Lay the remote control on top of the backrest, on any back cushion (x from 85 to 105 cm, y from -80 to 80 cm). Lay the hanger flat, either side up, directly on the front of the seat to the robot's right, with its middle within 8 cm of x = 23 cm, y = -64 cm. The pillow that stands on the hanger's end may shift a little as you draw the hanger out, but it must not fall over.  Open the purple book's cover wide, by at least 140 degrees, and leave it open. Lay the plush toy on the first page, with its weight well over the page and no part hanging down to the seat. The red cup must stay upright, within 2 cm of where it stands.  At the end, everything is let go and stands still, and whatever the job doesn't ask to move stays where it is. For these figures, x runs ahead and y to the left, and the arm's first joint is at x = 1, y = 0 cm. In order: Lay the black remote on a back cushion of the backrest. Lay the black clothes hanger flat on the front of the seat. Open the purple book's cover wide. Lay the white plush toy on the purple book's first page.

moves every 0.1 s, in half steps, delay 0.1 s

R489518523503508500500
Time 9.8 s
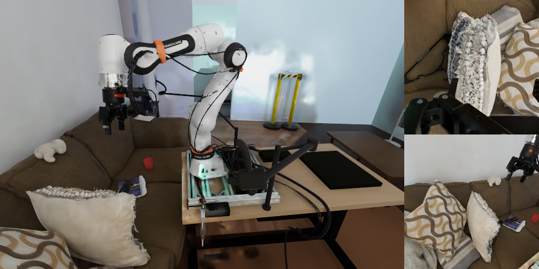C525 R418583419495598478487478403089e528511488

R478534545506516498500
R470546564509522499500
R462554577510526500500
R460556581510528500500
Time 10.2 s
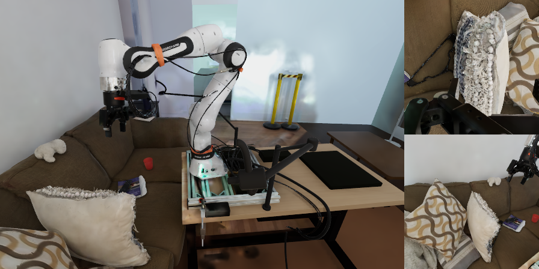C525 R415589425495598481479481404089e527511487

R461556582511528502500
R470540561508520501500
R472540560510520500500
R470542564510524500500
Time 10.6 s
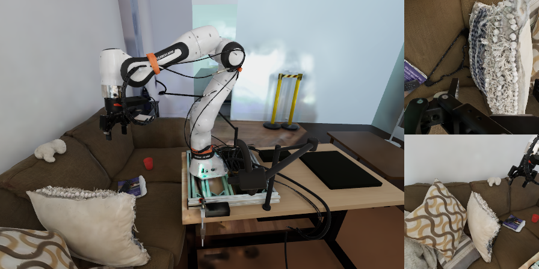C525 R410597436494599486467485407089e526510485

R463548576511526502500
R470540561508520501500
R470542561510520500500
R468544565510524500500
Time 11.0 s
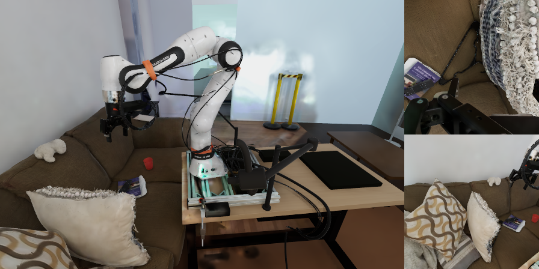C525 R407603444494599490459488410089e523510483

R464550573513526501500
R470540558510520500500
R469542559510520500500
R467544563511522502500
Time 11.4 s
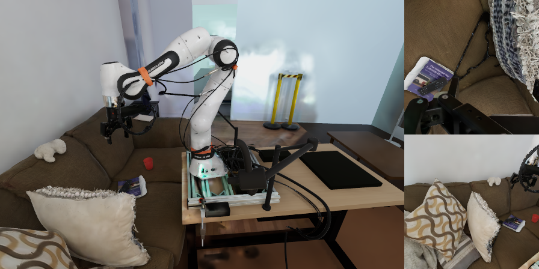C525 R403609453494600495449492414089e519509482

R464552573513526501500
R472542557510520500500
R471546555510520500500
R468550558513522501500
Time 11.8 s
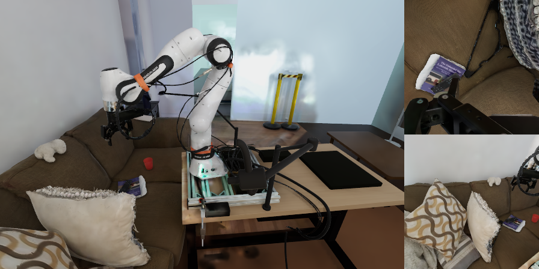C525 R399616462494600499440496420089e513508480

R463556566514524502500
R470546551511518502500
R470550551510518500500
R469554552511520502500
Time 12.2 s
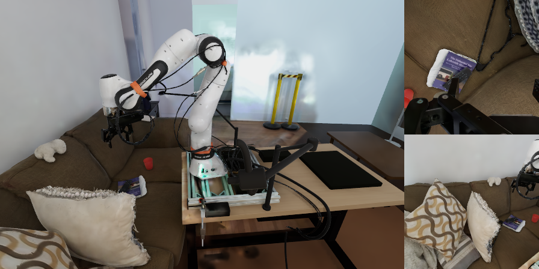C525 R395623470494600505432500427089e505507480

R463562558513524501500
R471550545510518500500
R467556543510518500500
R463558544511520502500
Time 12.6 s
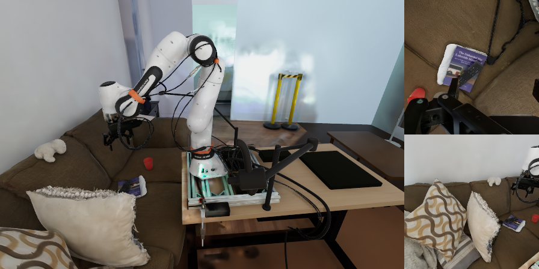C525 R392632477495599511425504434089e496507481

R456566549514522502500
R462552537510518503500
R460558534510518503500
R457562536510518503500
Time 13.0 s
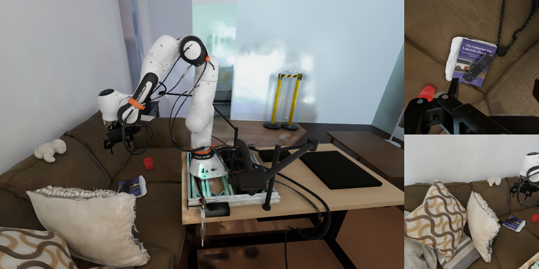C525 R389641484496598518419507442089e486508483

R453572541512520503500
R461558531508516501500
R459564529508516501500
R456570532510518503500
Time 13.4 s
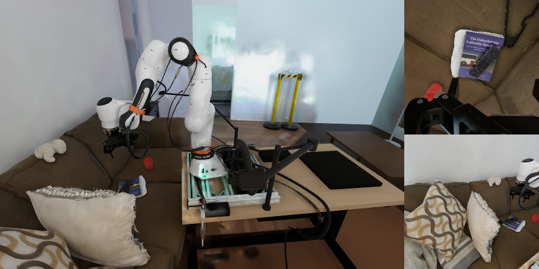C525 R385650489497597524414510449089e475510488

R452578537514520505500
R458564528508516504500
R458570523511516505500
R458574523512516506500
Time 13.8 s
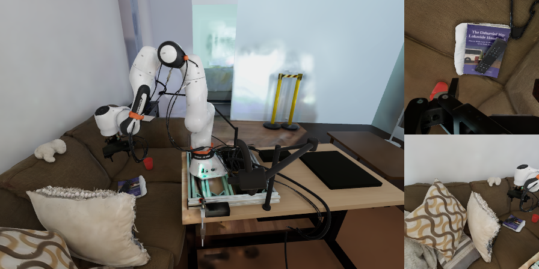C525 R381660494498596529410511458089e463515492

R454584526515516507500
R462568520512512503500
R460572519512514503500
R459576522515514504500
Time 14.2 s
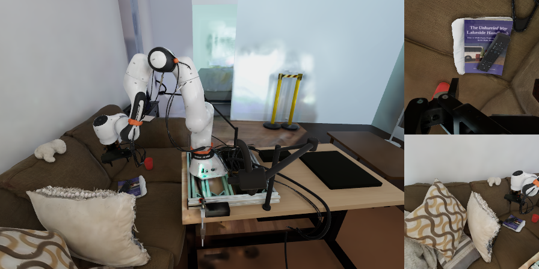C525 R377672497498594535407511466089e451523494

R457584526518516504500
R465566523517512503500
R463570524518512502500
R460574526520514503500
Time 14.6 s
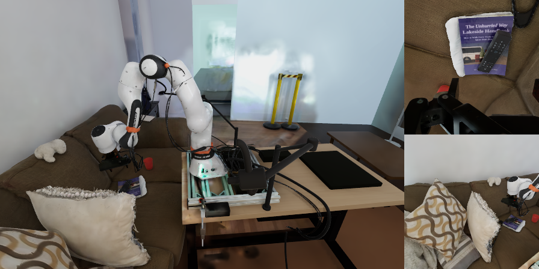C525 R374682498499592539405511472089e443530493

R457582529524516505500
R465566523520512503500
R463572524520512503500
R460574526521512505500
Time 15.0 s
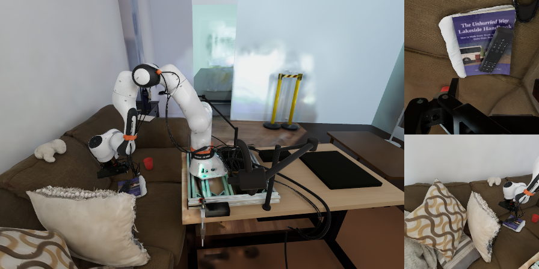C525 R370694501501589546403512481089e433540490

R457582529522514506500
R463566524518510504500
R463572524521510505500
R460574526521512505500
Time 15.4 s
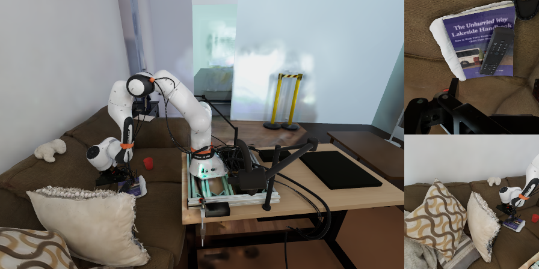C525 R367705503503586552401511488089e427551487

R458578528524512505500
R463566524521510505500
R465560520518508504500
R468552521517508503500
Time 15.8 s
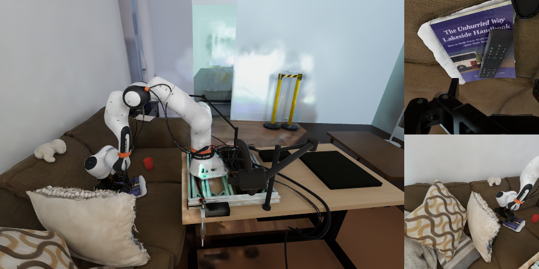C525 R364714505504582557401510493089e423560485

R470542519515508504500
R473536517514508502500
R479530515511508502500
R482524513511506502500
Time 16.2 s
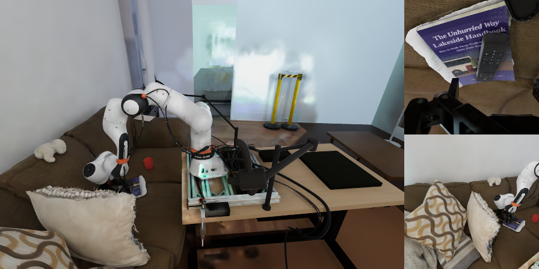C525 R361720507505580560400509496089e420569483

R485520511510506500500
R488518511510506500500
R489518508510506500500
R490516510507508500500
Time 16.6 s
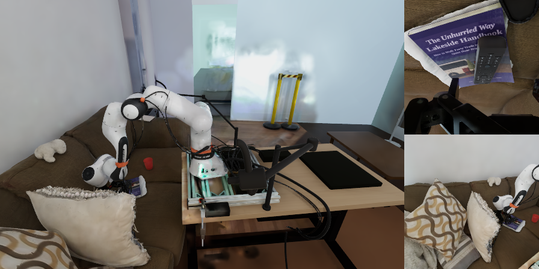C525 R360723508505578562400508498089e419573483

R493512507507506500500
R495506506507506500500
R497500507506504498500
R497496507506504498500
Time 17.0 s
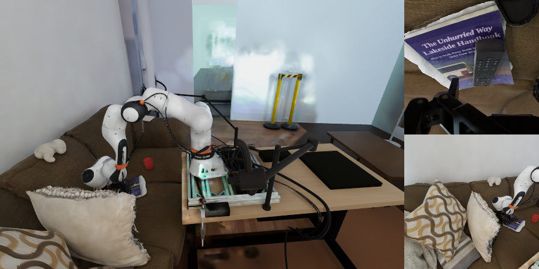C525 R359725508505578563400508499089e419575482

R499496506506504498500
R499496506504504499500
R500498503
hold
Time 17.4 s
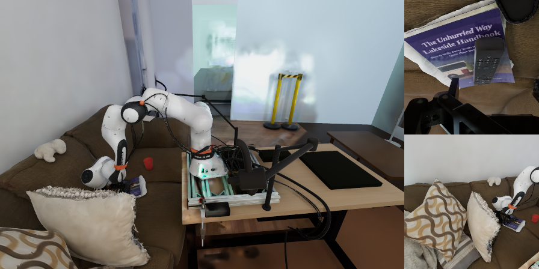C525 R359725508506577564400508500089e419576482

hold
hold
hold
hold
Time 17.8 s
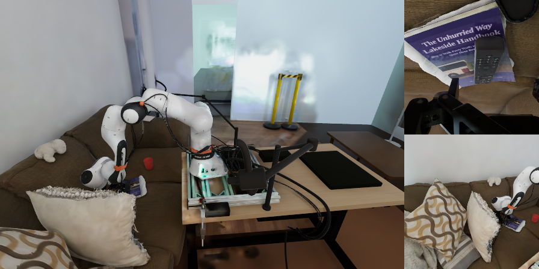C525 R359725509507576564400508501089e419577481

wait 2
R500504503
R500508507
R501512512
R502516513
R499518513
R498520511
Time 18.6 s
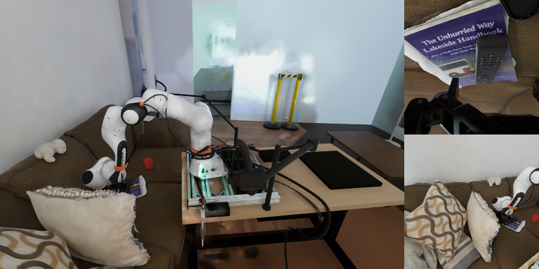C525 R360726511507576565400508501089e419577481

R498520511
R498522511
R495522511
R495524511
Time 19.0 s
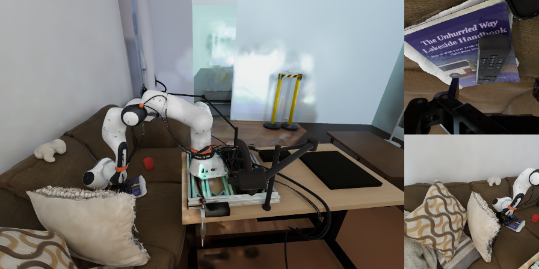C525 R360728513508575566400509502089e419580481

R495524511
R495524511
R494524509494496502500
R494526509494496502500
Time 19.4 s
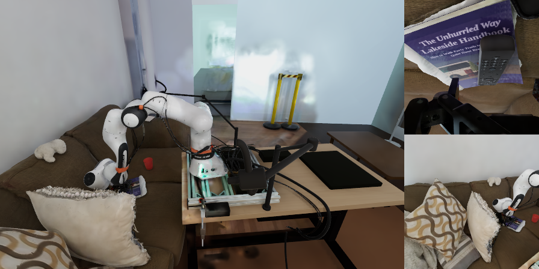C525 R361730515508574566400509502089e418581482

R491526509494496502500
R491528509494496502500
R493528510494496502500
R492522506494496502500
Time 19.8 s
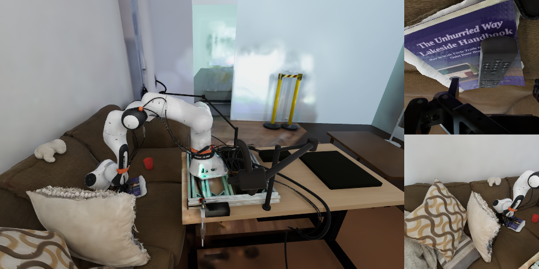C525 R361732516509574567400509503089e418583482

R492522506494496502500
R490524507494496502500
R490526507494496502500
R491528509493496500500
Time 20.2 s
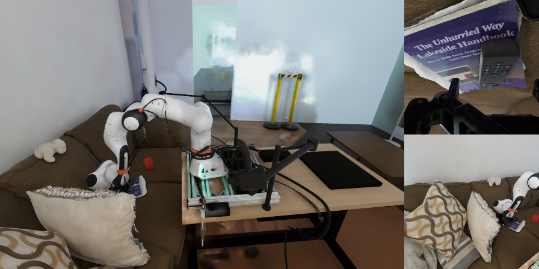C525 R361734518509574567400509503089e418586483

R493528507491496501500
R493530507491496501500e499518506
R492528506492496503500e501518504
R492528506494496502500
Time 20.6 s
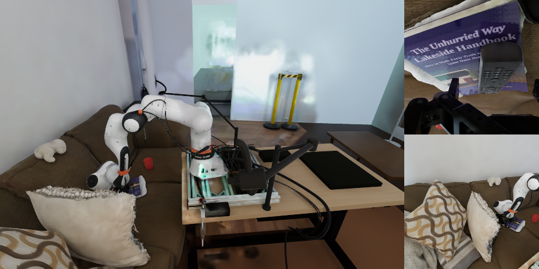C525 R361736519509574566400509503089e418588483

R492528503494496502500
R493526500494496502500
R493526500494496502500
R491526501494496502500
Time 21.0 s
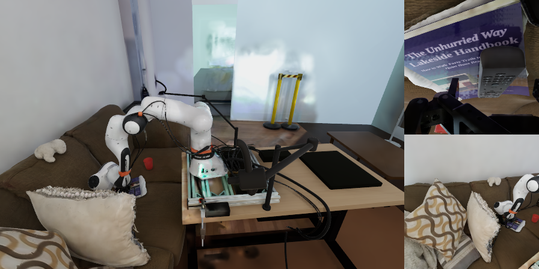C525 R361739520508574566400509503089e418590483

R491526501493496500500
R493522500493496500460
R493518497493496500460
R493514497493496500460
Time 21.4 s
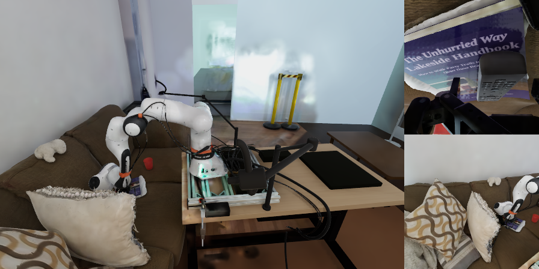C525 R361741521508574566400509502075e418592483

R495512496493496500460
R495510496493498500460
R495510496493498500460
R496508498496498501460
